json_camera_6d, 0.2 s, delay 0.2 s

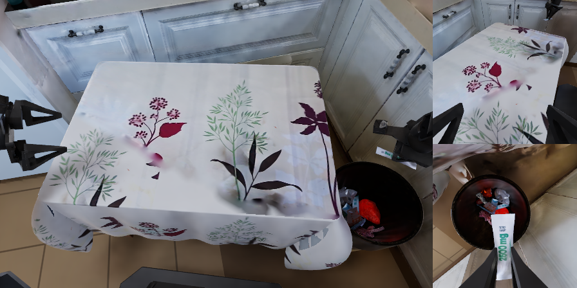R 470 31 695, 3 40 91, 45 -82 35, 15. L -355 -27 600, 85 -11 52, 40 77 -49, 99. Base. Camera 677, -4 -53 -85
{"right": {"position": [0.470, 0.031, 0.695], "rotation": [-0.894, -0.399, 0.204, 0.447, -0.823, 0.349], "gripper": 0.015}, "left": {"position": [-0.355, -0.027, 0.600], "rotation": [0.348, -0.624, -0.700, 0.398, 0.774, -0.493], "gripper": 0.099}, "base": [0.000, 0.000, 0.000]}

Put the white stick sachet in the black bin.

{"right": {"position": [0.477, 0.043, 0.692], "rotation": [-0.891, -0.411, 0.196, 0.454, -0.819, 0.350], "gripper": 0.000}, "left": {"position": [-0.355, -0.027, 0.600], "rotation": [0.347, -0.623, -0.701, 0.397, 0.775, -0.492], "gripper": 0.099}, "base": [0.000, 0.000, -0.001]}
